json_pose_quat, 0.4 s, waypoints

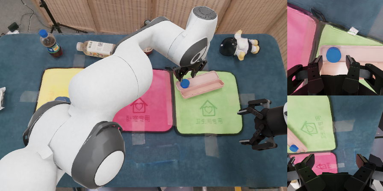R 391 -320 207, 1 42 -91, -100 2 0, 85. L 627 -175 72, -12 -6 -99, 41 -91 0, 49. Camera 235 -11 836, 36 2 -93, 7 -100 1
{"right": {"position": [0.391, -0.320, 0.207], "rotation": [0.157, -0.682, 0.698, 0.151], "gripper": 0.085}, "left": {"position": [0.627, -0.175, 0.072], "rotation": [0.016, 0.975, 0.211, -0.063], "gripper": 0.049}}

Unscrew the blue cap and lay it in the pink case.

{"left": {"position": [0.615, -0.159, 0.123], "rotation": [0.014, 0.977, 0.206, -0.063]}}
